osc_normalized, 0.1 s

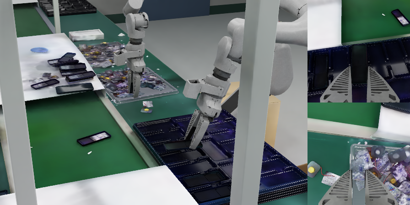R 515 -142 32, 4 -5 -100, 11 -99 6, 39. L 516 470 94, 36 -6 -93, -15 -99 1, 50. Camera 1126 1698 837, -33 -85 -40, -93 36 0

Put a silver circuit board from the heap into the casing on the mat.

[0.000, 0.001, -0.002, 0.000, 0.000, 0.000, 0.49, 0.004, -0.093, 0.011, 0.005, -0.010, -0.073, 0.34]
